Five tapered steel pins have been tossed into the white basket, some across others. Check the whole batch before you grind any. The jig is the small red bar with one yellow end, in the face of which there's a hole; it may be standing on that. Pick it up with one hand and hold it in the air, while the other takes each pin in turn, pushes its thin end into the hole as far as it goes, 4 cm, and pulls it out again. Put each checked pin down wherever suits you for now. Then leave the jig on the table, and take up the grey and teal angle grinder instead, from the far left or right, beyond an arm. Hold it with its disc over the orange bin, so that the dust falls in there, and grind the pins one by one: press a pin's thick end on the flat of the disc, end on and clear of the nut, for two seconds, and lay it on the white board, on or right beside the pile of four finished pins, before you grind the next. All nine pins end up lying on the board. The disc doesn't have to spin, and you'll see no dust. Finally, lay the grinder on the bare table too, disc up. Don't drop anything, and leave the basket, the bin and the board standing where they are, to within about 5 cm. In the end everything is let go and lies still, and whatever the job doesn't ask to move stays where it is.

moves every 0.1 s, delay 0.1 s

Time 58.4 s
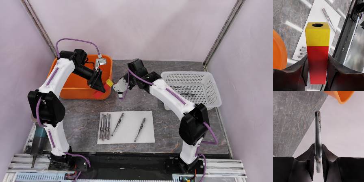C557 R485672387453567558446427541013 L454677365580560490535442426032

R476468496515497506490
R484469502514499506490
R488471504513500506490
R492469507512502507490
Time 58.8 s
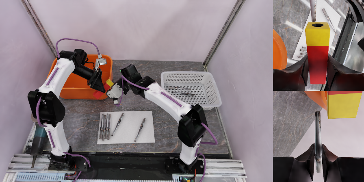C557 R477673382450566556442427535013 L454677365580560490535442426032

R494469509512502507490
R496468510512503507490
R496468510512503507490
R496468510512503507490
R496469510512503507490
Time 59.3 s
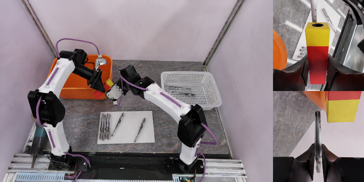C557 R477673381450566556441427534013 L454677365580560490535442426032

R496470510511502507490
R497473508510502507490
R498476506508501506490
R498478504506501506490
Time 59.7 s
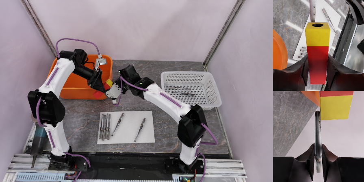C557 R476670383450562560443424531013 L455677365580560491535442426032

R497482503505500505490
R498490501502500503490
R498498501
R499504500
